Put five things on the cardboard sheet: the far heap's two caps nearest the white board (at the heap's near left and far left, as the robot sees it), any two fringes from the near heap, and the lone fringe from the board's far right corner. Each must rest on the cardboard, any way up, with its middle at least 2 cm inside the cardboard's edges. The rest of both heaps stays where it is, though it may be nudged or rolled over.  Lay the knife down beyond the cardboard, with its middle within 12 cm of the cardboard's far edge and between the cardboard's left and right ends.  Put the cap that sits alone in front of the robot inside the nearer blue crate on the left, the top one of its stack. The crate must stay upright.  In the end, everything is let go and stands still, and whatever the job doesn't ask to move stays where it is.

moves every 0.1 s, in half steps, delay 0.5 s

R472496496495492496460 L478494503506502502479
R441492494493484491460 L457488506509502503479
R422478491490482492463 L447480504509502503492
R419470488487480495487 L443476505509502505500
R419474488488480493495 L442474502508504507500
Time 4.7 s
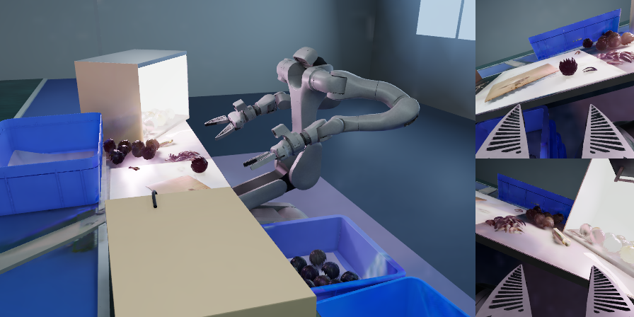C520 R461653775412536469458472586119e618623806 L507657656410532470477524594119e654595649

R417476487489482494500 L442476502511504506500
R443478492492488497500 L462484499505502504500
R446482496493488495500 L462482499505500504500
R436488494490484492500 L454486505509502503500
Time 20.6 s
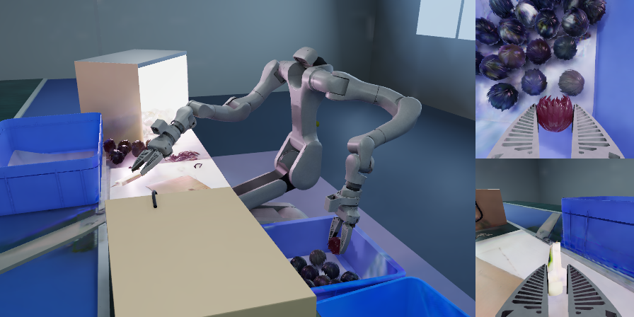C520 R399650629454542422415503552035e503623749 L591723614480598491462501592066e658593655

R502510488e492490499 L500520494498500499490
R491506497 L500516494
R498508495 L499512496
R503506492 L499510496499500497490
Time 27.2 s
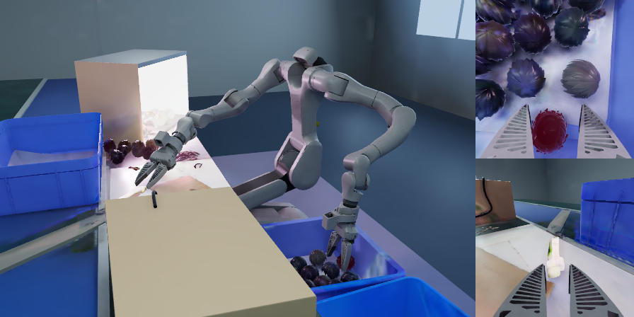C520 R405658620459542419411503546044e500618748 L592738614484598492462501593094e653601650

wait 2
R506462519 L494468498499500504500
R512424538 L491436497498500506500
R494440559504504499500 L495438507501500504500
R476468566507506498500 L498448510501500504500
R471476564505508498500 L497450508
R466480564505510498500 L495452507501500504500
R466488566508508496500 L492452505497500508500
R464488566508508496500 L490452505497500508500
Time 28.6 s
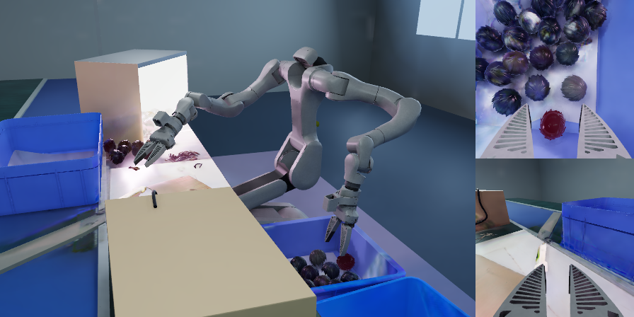C520 R401643637455546423414503552044e494623760 L589719611478597489462502593094e658593654

R478492539504504499500 L488472504499500508500
R474492542504504499500 L487474502499500508500e512510526
R467492556505506498500 L478462496496500511500e514512533
R459490566506508496500 L472454494495500513500
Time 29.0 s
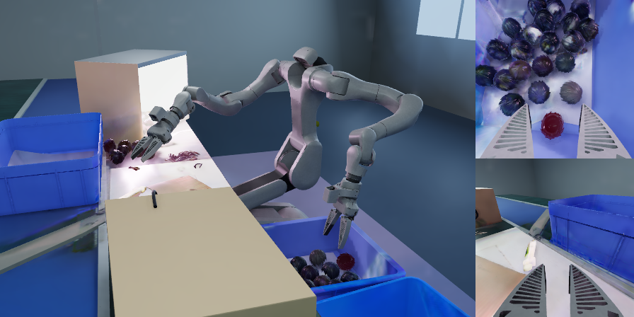C520 R396641647453549427417504556044e491623763 L586711611473595487462502593094e661590658

R477492541 L484472498497500508500
R477494541503504499540 L484472498498500510500
R470496555503504497540 L478460496498500512500e510510531
R461496567505506498522 L475454498495500513500e511516536
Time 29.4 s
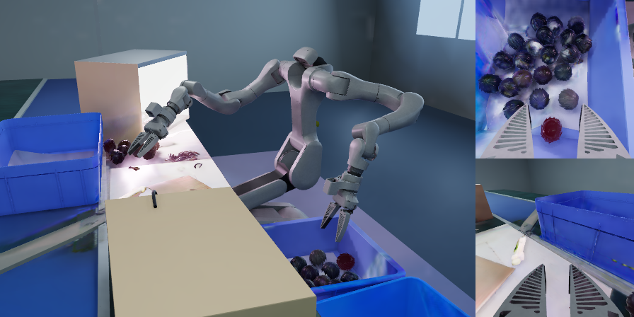C520 R391640657451553431419503559044e489621765 L583704611467593486462501593094e664589663

R472496541504504499505 L484472498497498509500
R474498542503502497500 L482470496497498509500
R469500557504502495500 L475458493496500511500
R462502563505504498500 L474456497497500514500
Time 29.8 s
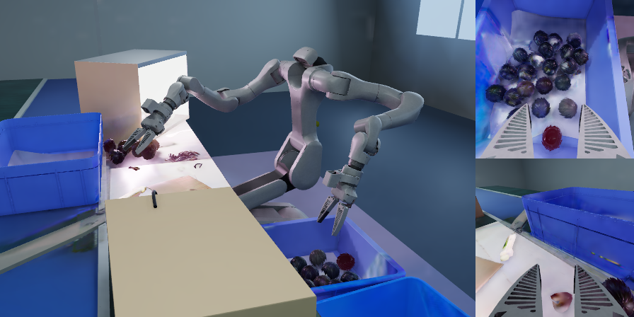C520 R385639667450556434422503562072e486619768 L579697609460590483462501593094e666589668

R474500542 L481472500498500510500
R481502536504502499500 L485476499497500508500e501518515
R481504534505502498500 L484474498497500508500e501520515
R482504532e486482522 L486478497498500506500
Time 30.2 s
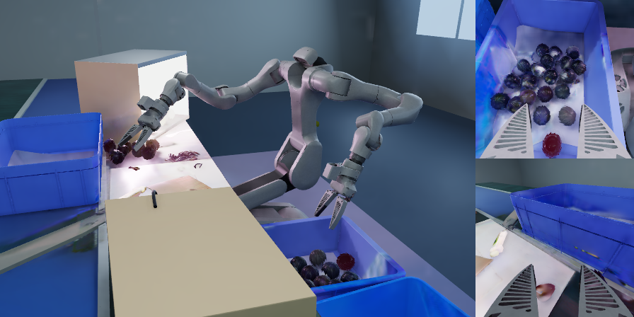C520 R380639676450559437423503564084e483617772 L575689608454587480462501592094e667591673

R484502526e487486523 L490482498498500506500
R478494526502504501500 L491486501
R487496519 L491486501
R493500512 L491490501501500504500
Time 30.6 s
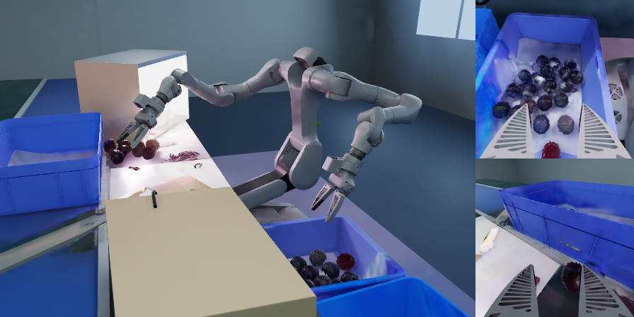C520 R375639685449561439424503565084e480615777 L572683607448583479462500592094e668592676

R493502512 L492492504
R494500511 L493492502
R492500510503500499500e491486512 L493492502
R493498508e491486512 L493492502499500504500e499512508
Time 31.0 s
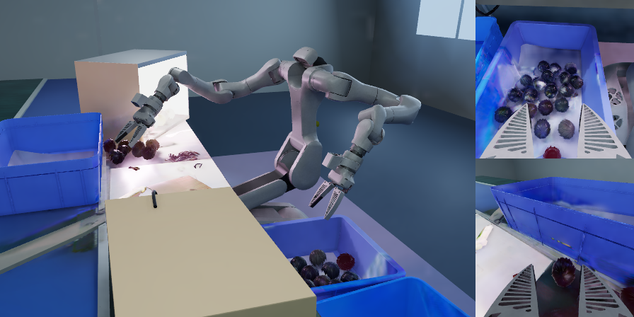C520 R372640690449562441425503566084e479613780 L570680606446581477462500592094e668594678

R485490512 L495494502e498512510
R492496505 L497496501
hold
hold
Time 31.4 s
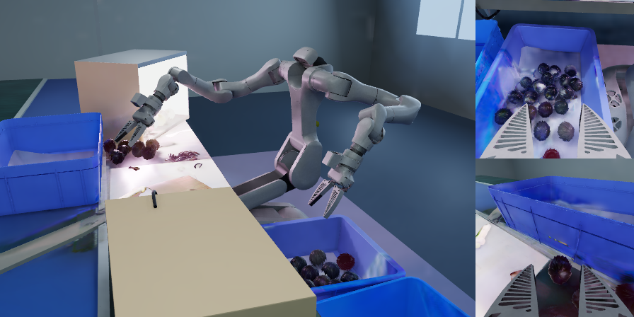C520 R371640692449563441425503567084e478613781 L569679606445580477462500592094e668594678

hold
hold
hold
hold
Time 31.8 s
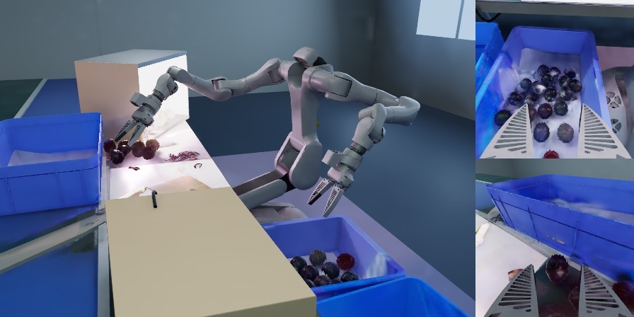C520 R370640694450564442426503567084e477611782 L569678606444580477461500592095e668595679

R491526490503500499500
R480552478503500497500
R481544481
R477538475503502499500
R471546468
R475536468
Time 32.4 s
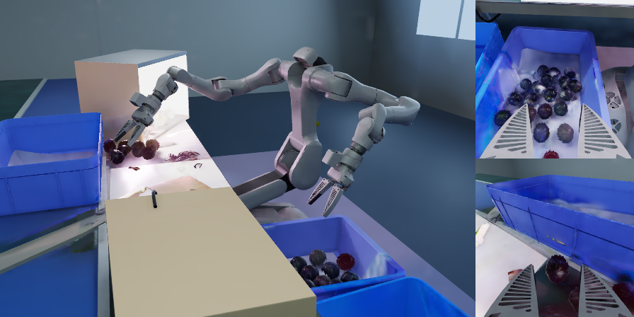C520 R370642693450564442425502567084e477610781 L569677606444579477462500592095e668595680

R487514483500500500494
R496500494500500500494
R498496499501500503488
R498500499501500503488
